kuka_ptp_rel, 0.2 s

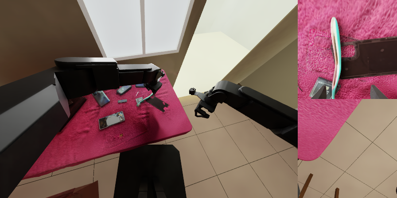R joints -28 54 48 -109 -55 10 87, 436 -273 112, 0 0 -100, 79 -61 0, 99. L joints 66 -10 -95 72 76 22 -73, 579 -2 83, 0 0 -100, -68 -73 0, 46. Torso joints 61. Base. Camera 220 24 563, 53 -1 -85, 0 -100 1

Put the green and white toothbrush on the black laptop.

L: GRIP(45.7)
SET_base({forward 7.8, left -0.1, turn_left 0.00})
